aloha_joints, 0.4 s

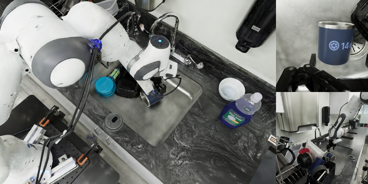R joints -11 43 -1 -110 2 154 1, 597 -132 -6, 0 1 -100, 29 96 1, 86. Camera 176 -387 899, 34 29 -89, 64 -77 0
[-0.199, 0.759, -0.019, -1.923, 0.039, 2.681, 0.019, 0.98]

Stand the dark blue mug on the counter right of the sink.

[-0.198, 0.827, -0.019, -1.895, 0.045, 2.723, 0.030, 0.98]
